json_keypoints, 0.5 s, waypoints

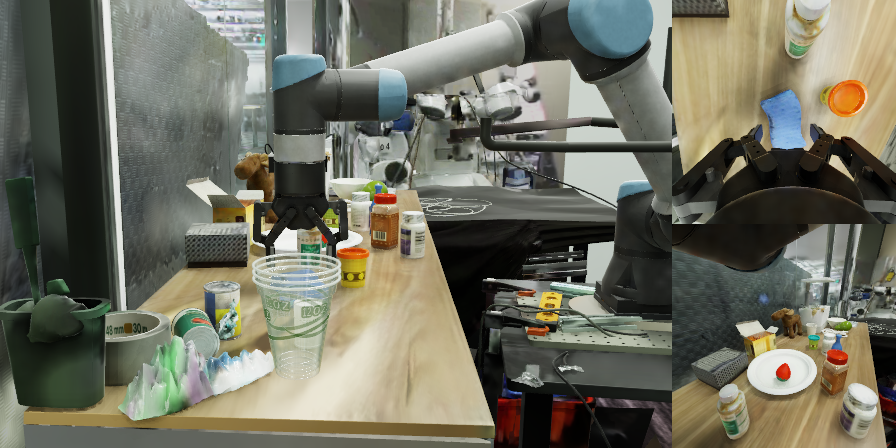R 640 364 50, 0 0 -100, -99 -17 0, 76. Camera 521 1357 307, 7 -98 -19, -100 -7 0
{"arm": {"points": [640.3, 364.7, 170.1, 687.2, 372.6, 49.9, 592.5, 356.2, 50.3]}}

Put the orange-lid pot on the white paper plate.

{"arm": {"points": [575.5, 309.2, 212.6, 623.1, 317.2, 92.7, 528.6, 301.0, 92.5]}}
